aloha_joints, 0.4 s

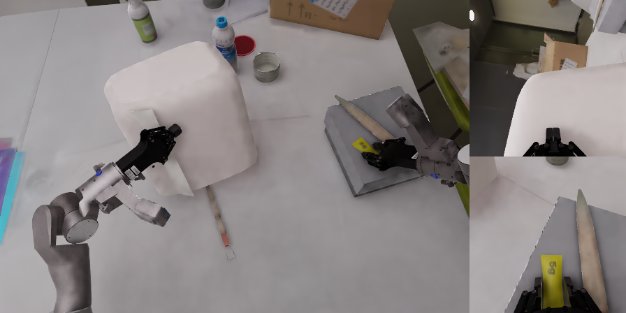R joints 14 65 -20 -99 43 42 27, 494 -308 125, 55 40 -73, 58 -82 -1, 30. L joints -9 19 -2 -96 42 -44 -32, 522 124 263, 63 -77 -1, -14 -10 -98, 0. Camera 149 -24 854, 45 5 -89, -7 -99 -9
[-0.156, 0.326, -0.039, -1.680, 0.730, -0.768, -0.561, 0.00, 0.239, 1.134, -0.341, -1.728, 0.757, 0.733, 0.470, 0.43]

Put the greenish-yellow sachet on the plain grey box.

[-0.164, 0.325, -0.050, -1.675, 0.733, -0.752, -0.560, 0.00, 0.239, 1.135, -0.340, -1.727, 0.757, 0.732, 0.472, 0.60]
